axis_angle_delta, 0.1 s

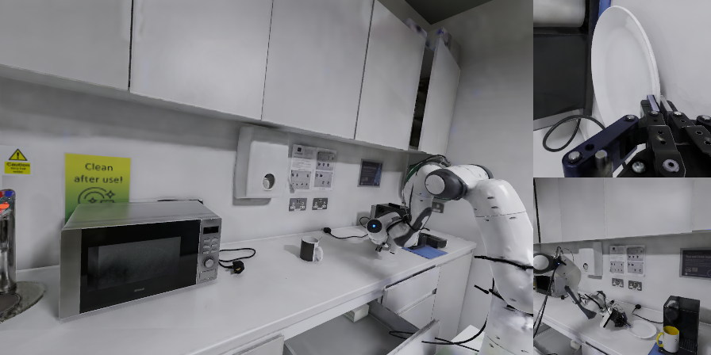R 591 -301 39, 30 -81 -50, -18 47 -86, 5. Camera -132 960 489, 86 -50 -9, -49 -87 10

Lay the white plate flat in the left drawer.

position: 0.3 -0.2 0.1; rotation: -0.31 -0.95 -0.08 0.3; gripper: 0.0
